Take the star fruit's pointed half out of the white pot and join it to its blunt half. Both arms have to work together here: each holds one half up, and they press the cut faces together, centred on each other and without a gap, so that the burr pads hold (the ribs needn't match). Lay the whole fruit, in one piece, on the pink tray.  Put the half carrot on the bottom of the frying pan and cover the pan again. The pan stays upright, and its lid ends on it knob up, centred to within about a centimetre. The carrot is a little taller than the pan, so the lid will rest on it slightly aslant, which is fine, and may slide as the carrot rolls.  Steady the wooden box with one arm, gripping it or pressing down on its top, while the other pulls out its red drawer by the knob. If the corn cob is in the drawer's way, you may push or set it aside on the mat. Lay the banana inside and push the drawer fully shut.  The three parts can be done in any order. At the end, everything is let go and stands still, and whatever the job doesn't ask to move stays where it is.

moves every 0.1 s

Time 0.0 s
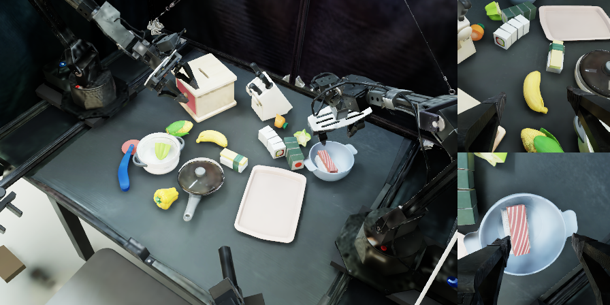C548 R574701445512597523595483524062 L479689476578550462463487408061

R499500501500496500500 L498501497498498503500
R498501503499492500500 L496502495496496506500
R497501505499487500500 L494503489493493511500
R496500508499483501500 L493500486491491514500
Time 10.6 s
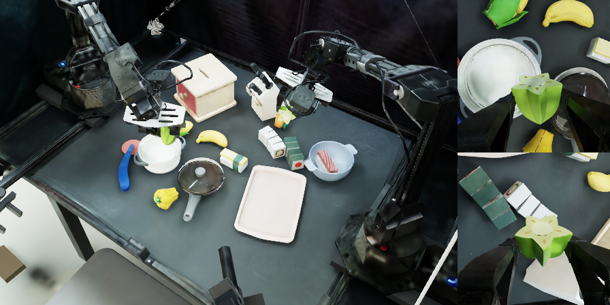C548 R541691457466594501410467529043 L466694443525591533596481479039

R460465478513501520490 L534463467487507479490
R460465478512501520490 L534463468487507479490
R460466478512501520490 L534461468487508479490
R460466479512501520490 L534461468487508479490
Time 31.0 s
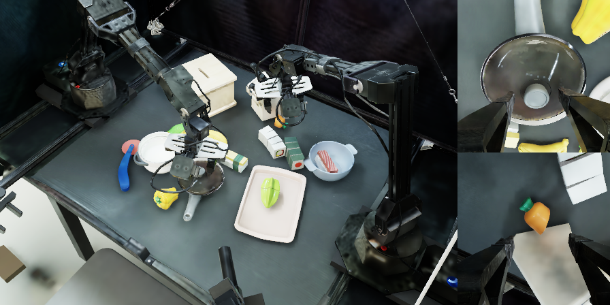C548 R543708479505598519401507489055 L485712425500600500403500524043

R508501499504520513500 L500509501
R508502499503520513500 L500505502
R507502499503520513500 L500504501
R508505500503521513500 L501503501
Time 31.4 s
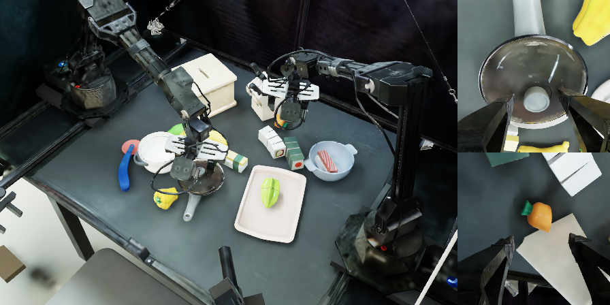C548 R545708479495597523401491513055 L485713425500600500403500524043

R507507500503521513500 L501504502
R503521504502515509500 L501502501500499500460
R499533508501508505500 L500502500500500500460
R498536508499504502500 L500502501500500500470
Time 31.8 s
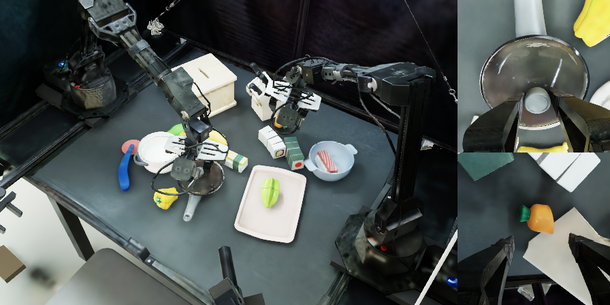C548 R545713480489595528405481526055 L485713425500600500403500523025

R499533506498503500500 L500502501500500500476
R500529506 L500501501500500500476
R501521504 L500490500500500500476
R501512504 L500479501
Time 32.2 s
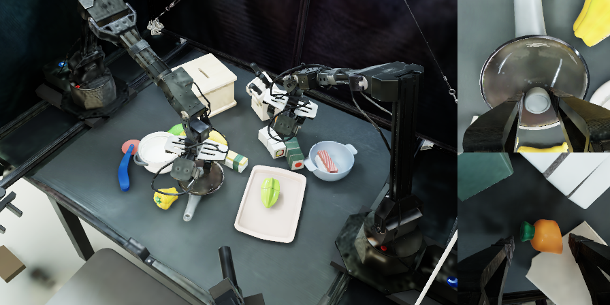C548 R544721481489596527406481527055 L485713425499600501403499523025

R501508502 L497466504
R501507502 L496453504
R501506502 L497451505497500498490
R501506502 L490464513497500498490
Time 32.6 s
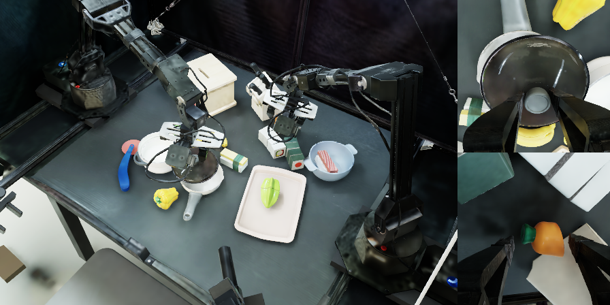C548 R544722481489596527406482528055 L481703429498600502403497523025

R501504502 L483478521498500498490
R501502502 L477487528
R501500502 L484491522
R500500501500500501460 L484493523
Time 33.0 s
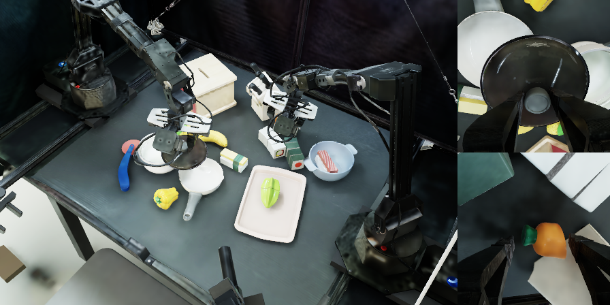C548 R545722482489596527406482529049 L474700436498600502403498523025

R500501500500500500460 L480494527
R500500500500500500460 L477494532
R500500500500499500461 L485495523
R500499500500499500461 L485496523
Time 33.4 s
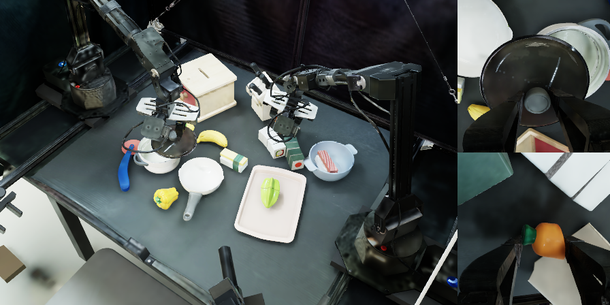C548 R545722482489596527406481529039 L467699445498600501403498523025

R500499500500499500461 L480497528
L476496532
L484496523
R500493498 L484497523
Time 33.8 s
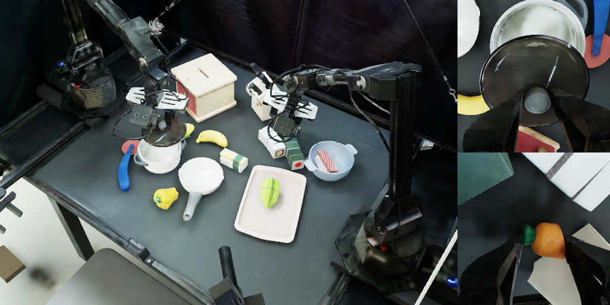C548 R545722482489596527406481529039 L459699454499600501403499523025

R502486496 L479499527
R502479496 L476498532
R501482497 L484499521
R502475494 L489500516
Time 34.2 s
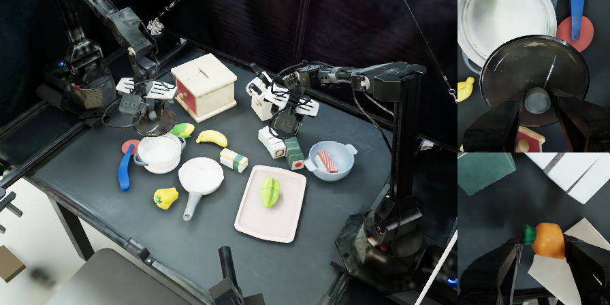C548 R545718481489596526406482529038 L452698463499600500403499523025

R504466490 L490501514
R505457488501501500490 L490500515
R494466481501505500490 L494500510
R482476474501509500490 L498501505
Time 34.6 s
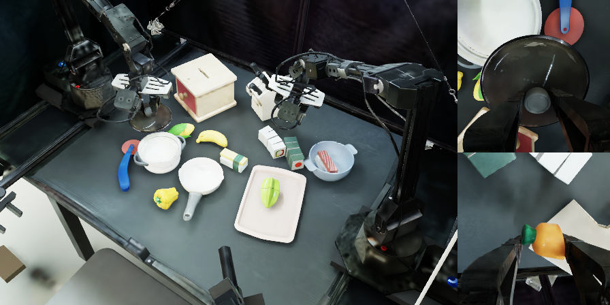C548 R546706477490596528408481534038 L449698466500600500403500523025

R473485470500509500490 L500500502
R466492467500509500490 L501500502
R467496468500510499490
R466497469500511499490
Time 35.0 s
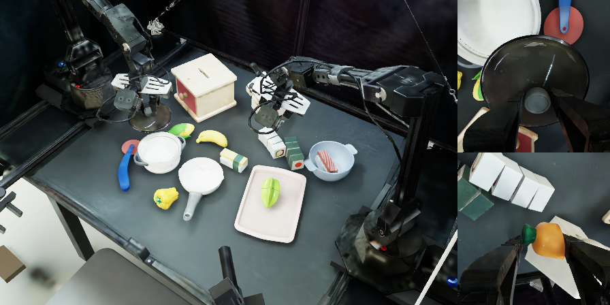C548 R535703468494596529414481547038 L449698467500600500403500523024

R477498477500506499490
R477499478500506499490
R474497477501509500490
R466497472501510500490
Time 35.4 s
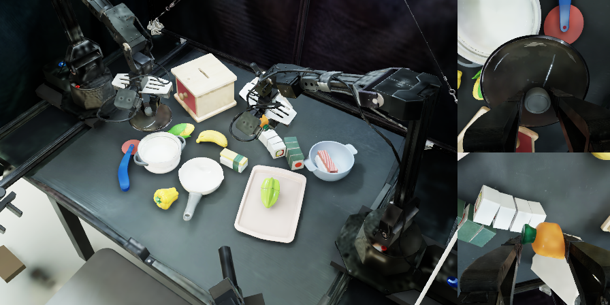C548 R527703460499596529420481558038 L449698467499600500403499523024

R473498479501505500490
R474499480500506499490
R473501478500510499490
R465499473500511500490
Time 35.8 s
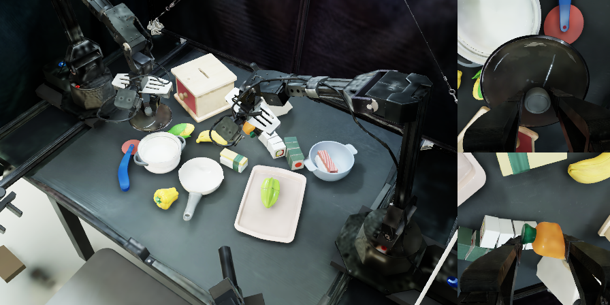C548 R518702453502596529428481567038 L449698467499600500403499523024

R472500478500506500490
R474500479500506500490
R473500479500510499490
R466499473500511499490
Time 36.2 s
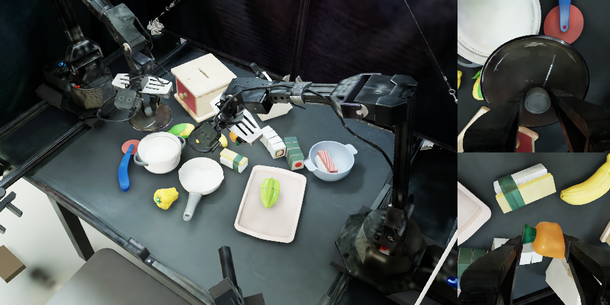C548 R509702446506596528437481576038 L449698467499600501403499523024

R473499478501506500490
R474499478501506500490
R472499478501510500490
R466499472500511500490
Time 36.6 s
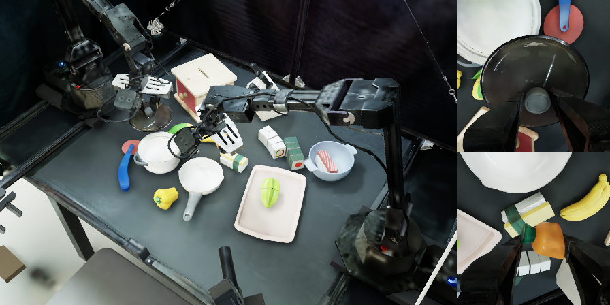C548 R499702439509596528447481583038 L449698467499600501403499523024

R473499477500506500490
R476500479500506500490
R477499482501507500490
R478500482501507500490
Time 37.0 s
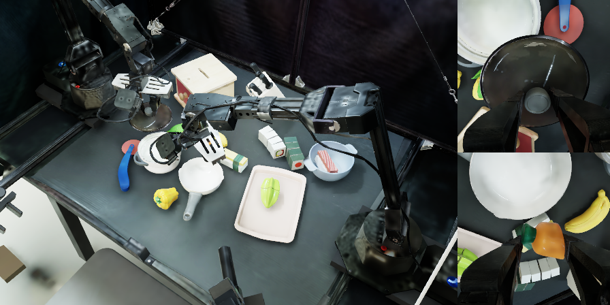C548 R492702433513595527455481587038 L449698467499600501403499523024

R479500481500505500490
R482498484500504501490
R487499488501504501490
R490501492
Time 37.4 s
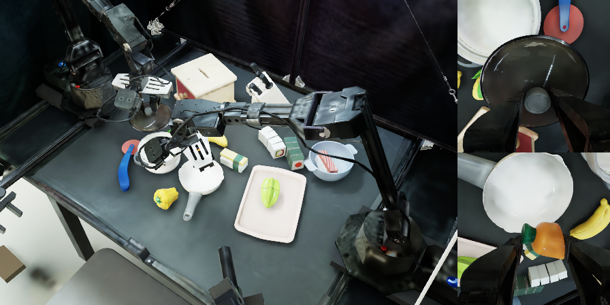C548 R487703429514595526461481590038 L449698467499600501403499523024

R493505494
R494504495
R494504495
R494505495
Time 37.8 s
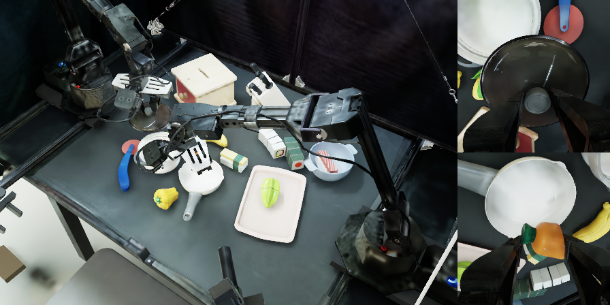C548 R486705428514595526461481590038 L449698467499600501403499523024

R494505494500500501490
R495505494
R496502496
R495500495
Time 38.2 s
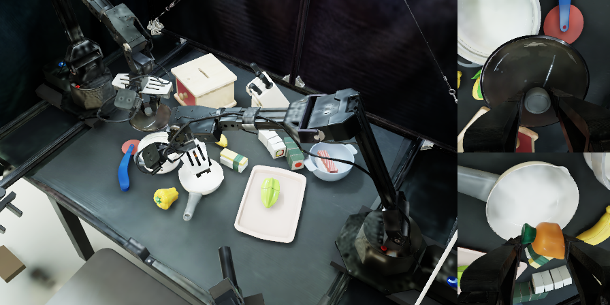C548 R486707428515595526462481591038 L449698467499600501403499523024

R496499495
R496499495
R496499495
R496499495
R497499497
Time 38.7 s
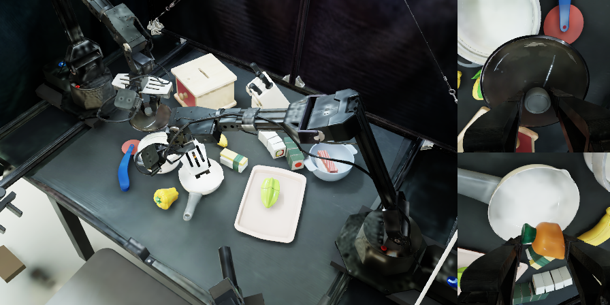C548 R485707427514596526462481590038 L449698467499600501403499523024

R498499498
hold
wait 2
R500509504
R500518508
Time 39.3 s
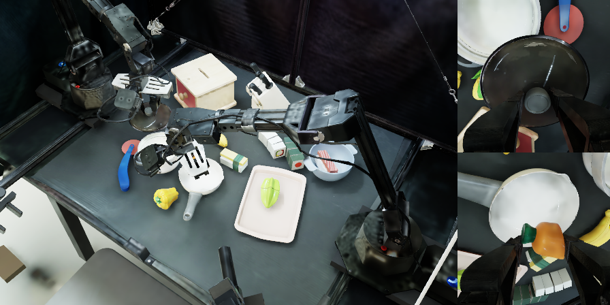C548 R484708427513596526461480590038 L449698467499600501403499523024

R501528510
R504534510
R506532509
R507530507
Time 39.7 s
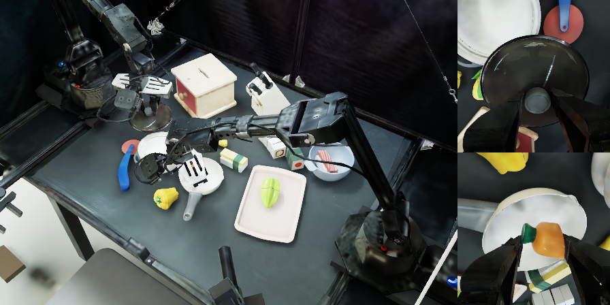C548 R483717428512596527461480590038 L449698467499600501403499523024

R508519506
R507510504
R507505504
R507505504
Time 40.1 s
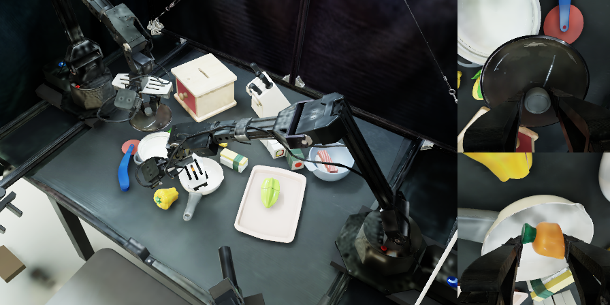C548 R483720428512596527461480590038 L449698467499600501403499523024

R507505504500501498514
R505503505500501499512
R504502502500501499510
hold
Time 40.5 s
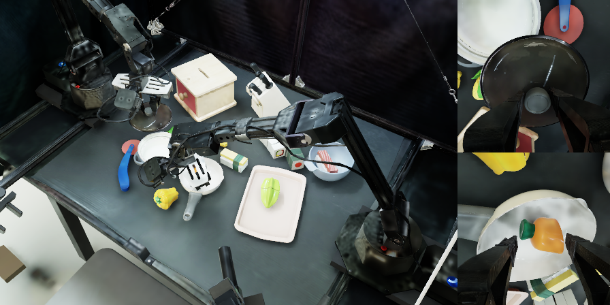C548 R484721429513595526462480590048 L449698467499600501403499523024

hold
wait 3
R499490497
R497479494
R497465495500501502500
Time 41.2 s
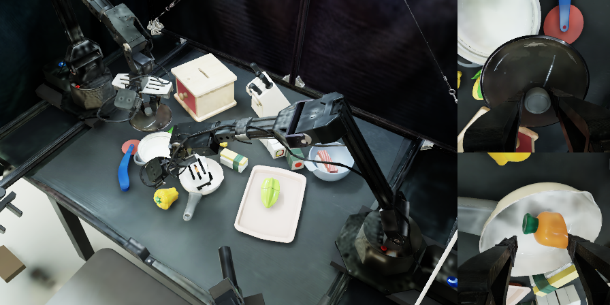C548 R486720429517595526462482591048 L449698467499600501403499523024

R495453497501501505500
R495447498502501507500
R501450506502503509500
R507454514502505510500
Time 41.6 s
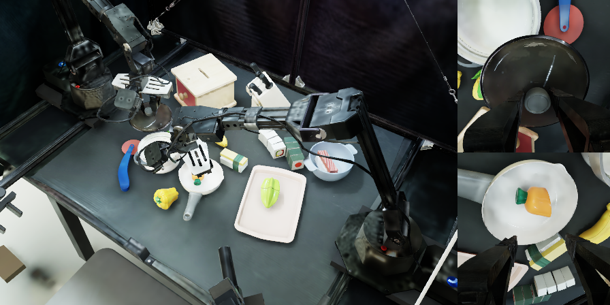C548 R487706429512596526466479592048 L449698467499600501403499523024

R513457520502507511500
R511470517502506508500
R509474520502506509500
R509475523502507510500
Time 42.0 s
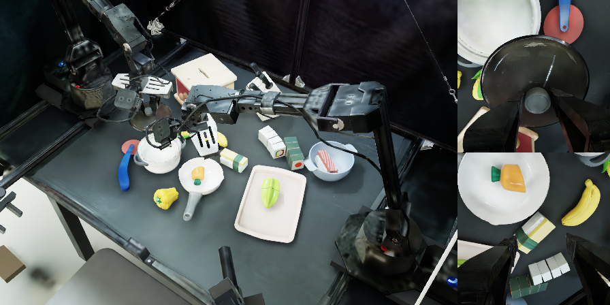C548 R491697436506596527476475594048 L449698467499600501403499523024

R511471530502509512500
R508477523502507508500
R505481525502506508500 L501500493
R503482529502506510500 L500501486
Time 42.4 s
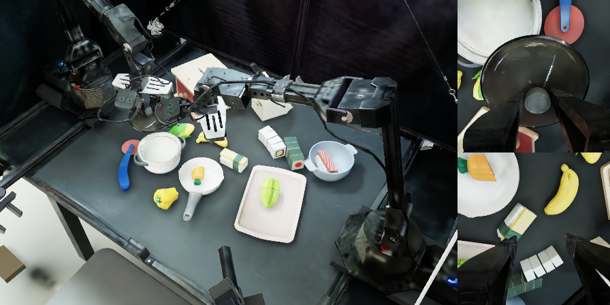C548 R494693445500596528486472595048 L450698466499600501403499522024

R503479538502508512500 L500501479
R502479531503506510500 L500500483
R500481531503506510460 L502501476
R496482534504505511460 L504501466
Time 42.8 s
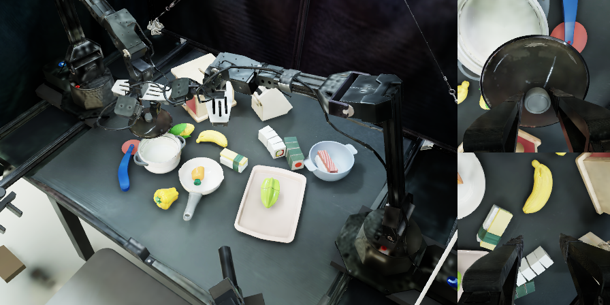C548 R497690456494595530498470595026 L450699460499600501402499522024

R497482541504507512464 L504501457
R499488532503505508483 L502501470
R498492531502505508500 L510501473
R495492535502505509500 L520500472
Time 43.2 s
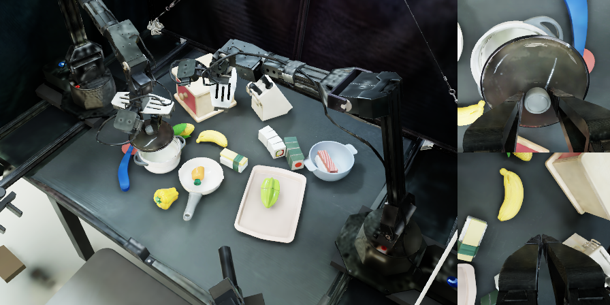C548 R497687467487594533508468594000 L453699448499600501403499523024

R495491542503506511500 L525500468
R498492533502505508500 L518500476
R498491533503505508500 L521500480
R495492535503505509500 L528500480
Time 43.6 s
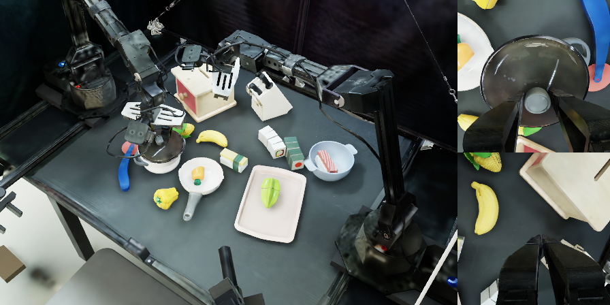C548 R497687478482592535518468593000 L461700440499600501403499523024

R495491541503507510500 L535499479
R498491533502505508500 L526498485
R499491533502505508500 L527498486
R496490536503506509500 L531498484
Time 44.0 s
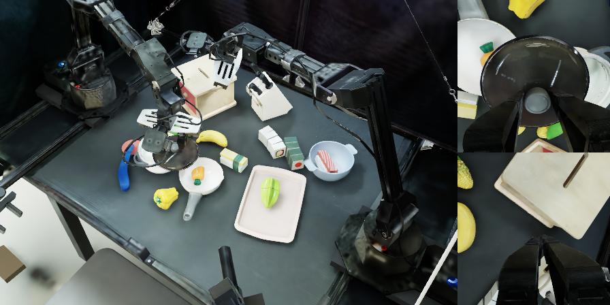C548 R498687490477590538528469591000 L471700434499600501403499523024

R496490542504507510500 L537499483
R498490531503505508500 L527498488
R498490533503506509500 L522503490
R495491537503506510500 L521507489
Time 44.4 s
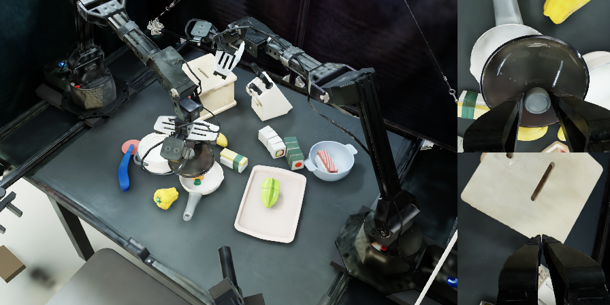C548 R498687501473587541537470588000 L480702430499600502403498523024

R496492542503507510500 L522509488
R495497535503506508500 L515515491
R493503526503503505500 L508521496
R491500513502501503500 L503519498
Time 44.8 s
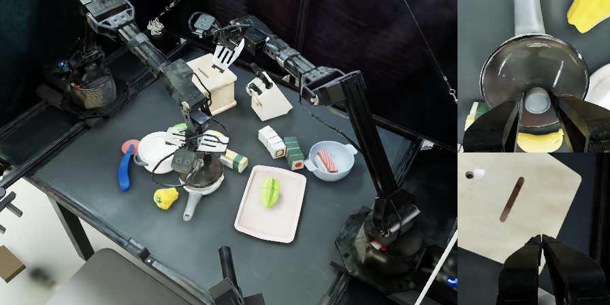C548 R497690512470585544544471585000 L485709427499600501403499523024

R492493506502500503500 L501516499
R495488503502500503500 L498510501
R497488503502500503500 L498504502
R496489502502500502500 L498501502
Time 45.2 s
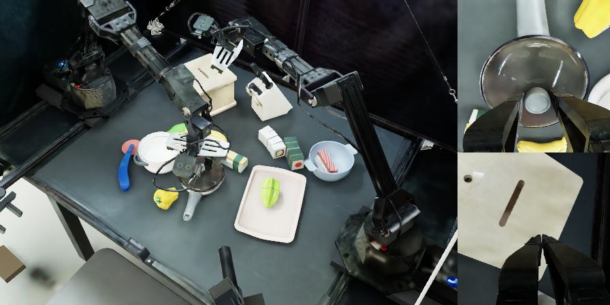C548 R496691512470585544544472585000 L486712427500600501403499523024

R497489502502500502500 L497500502
R497491502 L498501501
R498493501 L497501502
R498495500 L497500500499501500521
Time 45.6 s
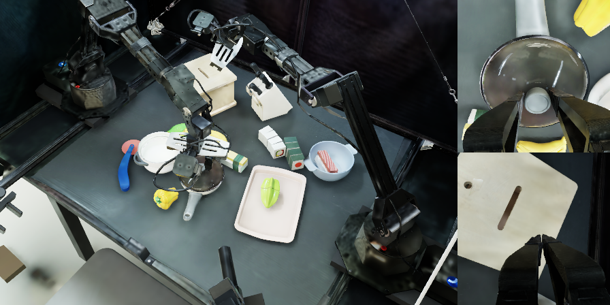C548 R496689513469584545544471585000 L486712427499600501403499523026

R499498500 L498500500499501499521
R499498500 L499498499499500499517
R499498499 L499498501
R500500499 L499498500
